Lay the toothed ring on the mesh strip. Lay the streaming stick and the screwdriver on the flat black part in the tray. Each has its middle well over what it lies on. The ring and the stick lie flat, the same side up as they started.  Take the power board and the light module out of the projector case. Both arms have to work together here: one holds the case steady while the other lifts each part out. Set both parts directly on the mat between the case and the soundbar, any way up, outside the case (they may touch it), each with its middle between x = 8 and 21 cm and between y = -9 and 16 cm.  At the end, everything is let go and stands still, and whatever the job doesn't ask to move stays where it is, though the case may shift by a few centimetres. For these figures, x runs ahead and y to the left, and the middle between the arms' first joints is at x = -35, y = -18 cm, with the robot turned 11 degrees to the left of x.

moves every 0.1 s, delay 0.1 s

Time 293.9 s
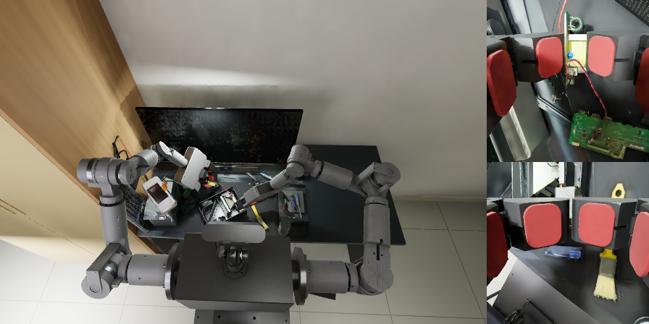C556 R497804393459590512582531548000e610711368 L453815431532593517462530412003e407669358

hold
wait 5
R500500500500500500540 L500499500500500500540
R500500500500500500540 L500500500500500500540
R500500500500500500540 L500500500500501500540
R501500500500500500540 L500500500500501500540
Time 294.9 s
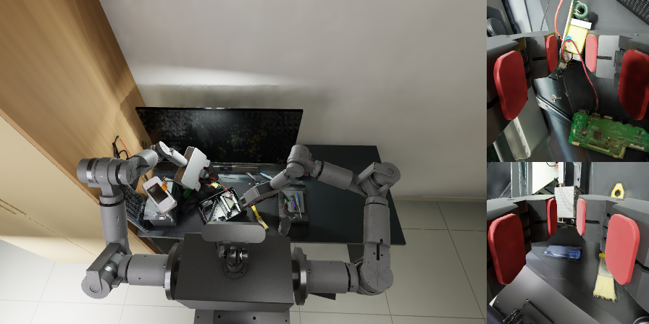C556 R497804394459590512582531548049e610711368 L453815431532593518463530412057e407669358

R500500500500500500540 L500500499500500500539
R500500500500500500528 L500500500500500500524
R500500500500500500513 L500500501500500500506
hold
hold
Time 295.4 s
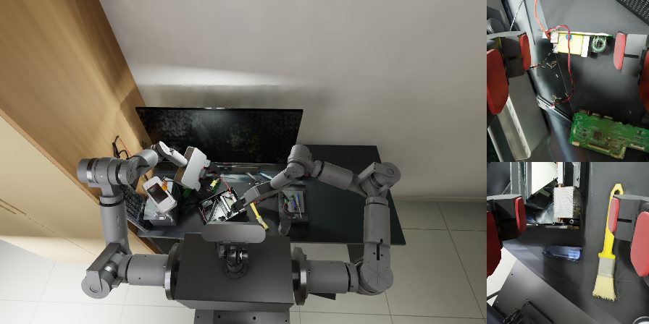C556 R497804394459590512582531547106e610711368 L453815431532593517462530412106e407669358

hold
hold
L500497500
L500495500
L500488500
